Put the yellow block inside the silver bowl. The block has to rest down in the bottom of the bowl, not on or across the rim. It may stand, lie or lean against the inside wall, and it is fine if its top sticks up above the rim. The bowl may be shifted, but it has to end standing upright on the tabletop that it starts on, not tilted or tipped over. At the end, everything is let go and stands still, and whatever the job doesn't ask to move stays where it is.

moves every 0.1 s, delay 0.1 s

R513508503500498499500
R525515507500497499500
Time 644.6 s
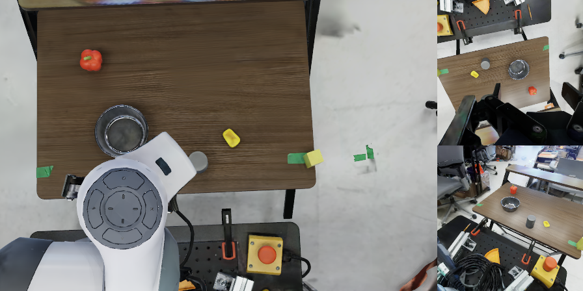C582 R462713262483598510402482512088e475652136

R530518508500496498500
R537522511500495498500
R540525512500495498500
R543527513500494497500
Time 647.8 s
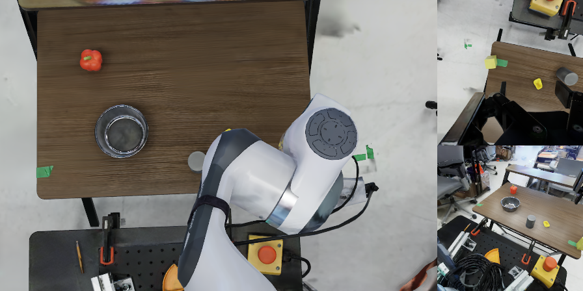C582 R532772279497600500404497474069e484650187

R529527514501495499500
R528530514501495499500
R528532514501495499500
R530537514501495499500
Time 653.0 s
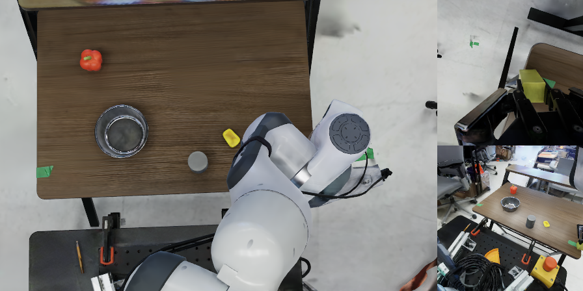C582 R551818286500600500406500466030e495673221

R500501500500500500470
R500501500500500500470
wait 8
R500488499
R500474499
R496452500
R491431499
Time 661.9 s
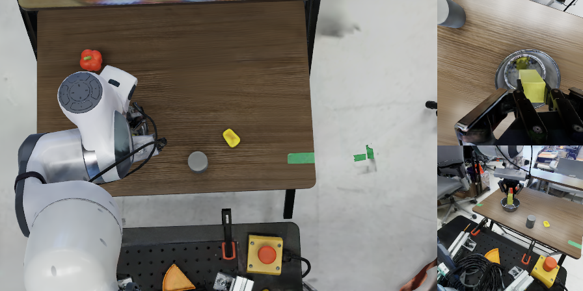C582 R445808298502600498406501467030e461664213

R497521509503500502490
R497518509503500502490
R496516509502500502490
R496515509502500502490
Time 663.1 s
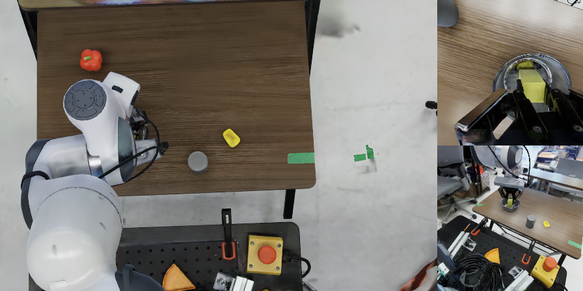C582 R446815299502600499406501467030e459668218

R497505507
R498503505
R499501502
hold
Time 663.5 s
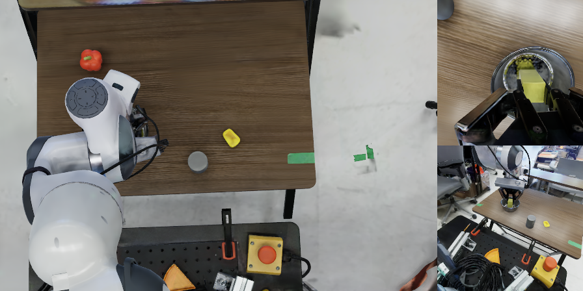C582 R445817301501600500406500467030e459669219

hold
R500498499
R500498498
R500498498
R500498498
R500498498
R500498498
R500498498
R500498498500500500522
R500499498500500500522
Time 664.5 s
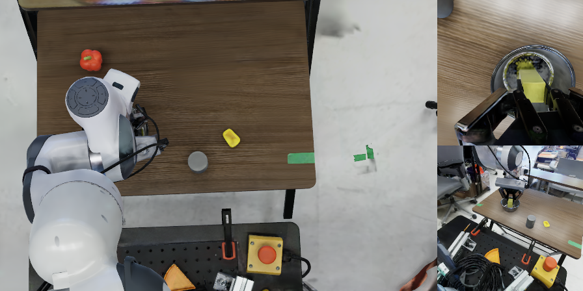C582 R445817301500600500406500467030e459670220

R500498498500500500522
R500499498500500500513
R501499498
R501499498
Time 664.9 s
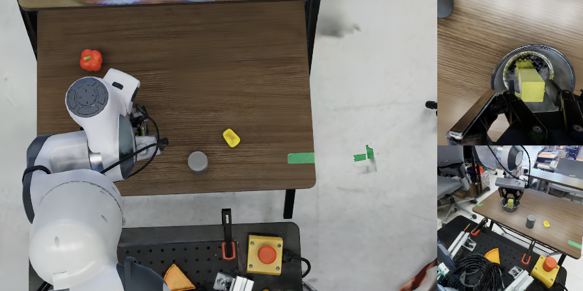C582 R445817301500600500406500467052e459670219

R501500497
R501500497
R501500498
hold
hold
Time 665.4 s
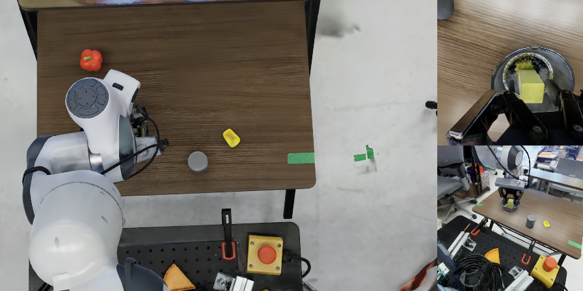C582 R445817300500600500406500467051e459669219

hold
R500489500
R500477500
R500458500
R501442498
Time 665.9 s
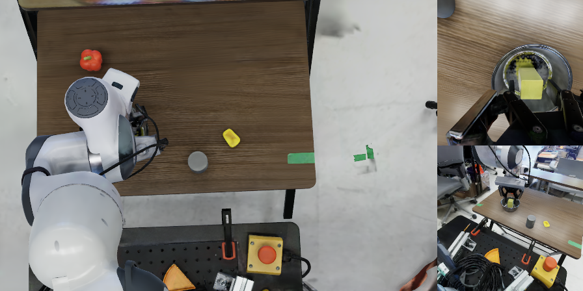C582 R444814301500600501406500467051e460668217

R502432496499500500523
R503428495499500499523
R505438494499500498534
R506450493498500498524
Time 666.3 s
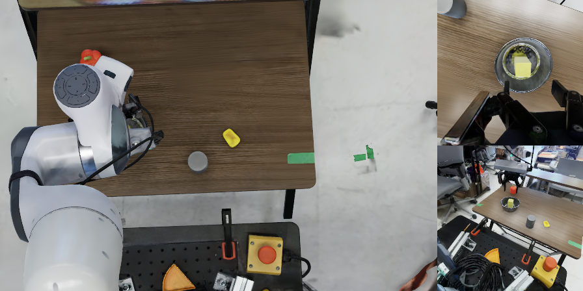C582 R443795302498600501406498467069e463660209

R507471494498500497514
R508487496498500497505
R508498497499500496500
R508503499499500496500
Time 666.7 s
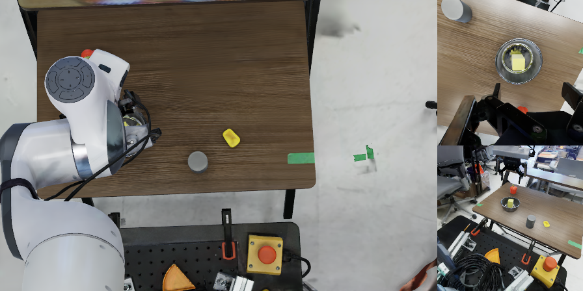C582 R443785301497600501406497467089e465656202

R507503499499500496500
R507502501499500496500
R505501501499500497500
R503501502
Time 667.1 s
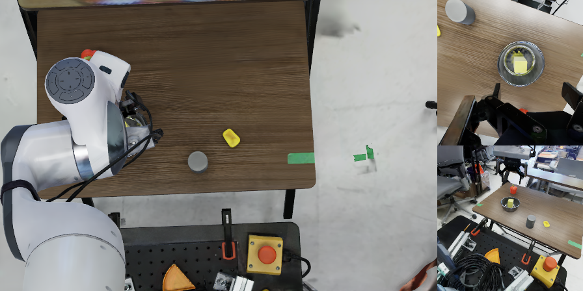C582 R444785300499600500406499465089e465656201

R501501502
R499501503
R499500503
R499500504
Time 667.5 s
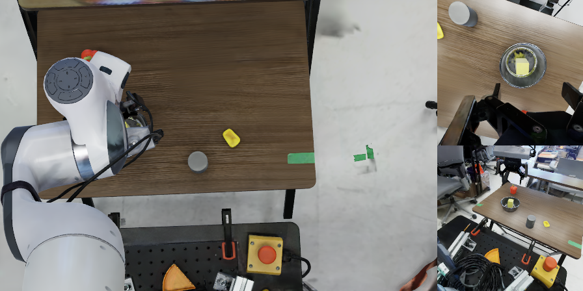C582 R445785300500600500406500466089e465656201

R499501504
R500501503
R500502502
hold
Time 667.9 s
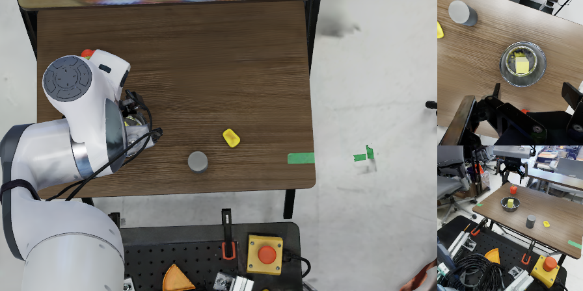C582 R445785301500600500406500466089e465656202

hold
hold
hold
hold
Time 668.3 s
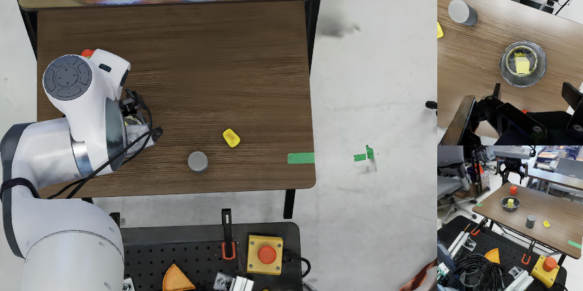C582 R445786301500600499406500466089e464657202

hold
hold
hold
hold
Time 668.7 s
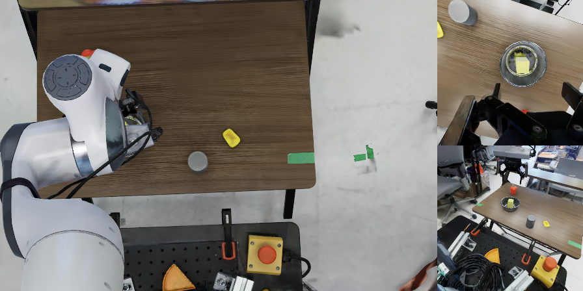C582 R445786301500600499406500466089e464657202

hold
hold
hold
hold
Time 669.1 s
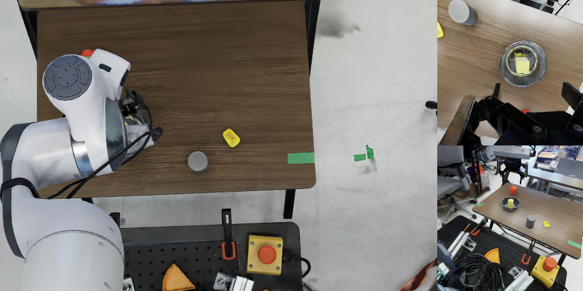C582 R445786301500600499406500466089e464657202

hold
hold
hold
hold
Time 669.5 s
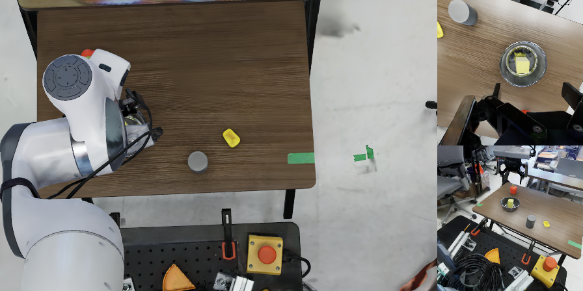C582 R445786301500600499406500466089e464657202

done
